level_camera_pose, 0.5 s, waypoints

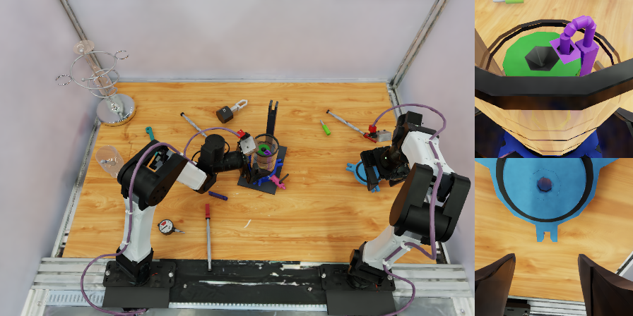R 421 889 422, -2 99 13, 99 0 17, 66. L 69 893 506, 95 16 26, 26 3 -96, 78. Camera 962, -2 86 50, 100 2 0
R605722355498599513599500517066 L517723377595516526526503404078

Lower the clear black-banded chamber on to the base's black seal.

L517725377595516526526502404037
